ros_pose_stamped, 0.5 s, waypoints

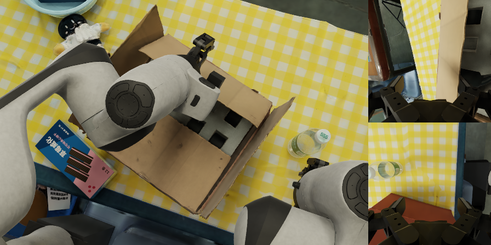R 337 -250 309, 0 -2 -100, -100 -1 0, 85. L 532 29 310, 56 -14 -81, -79 18 -58, 85. Camera 248 -42 1102, 19 7 -98, 35 -94 0
right_pose: {position: {x: 0.3367, y: -0.2499, z: 0.3086}, orientation: {x: 0.710, y: -0.704, z: 0.008, w: 0.006}}
right_gripper: {position: 0.0849}
left_pose: {position: {x: 0.5316, y: 0.0290, z: 0.3100}, orientation: {x: -0.593, y: 0.745, z: -0.244, w: 0.185}}
left_gripper: {position: 0.0850}

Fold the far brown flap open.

left_pose: {position: {x: 0.5896, y: 0.0137, z: 0.3432}, orientation: {x: -0.585, y: 0.754, z: -0.235, w: 0.184}}
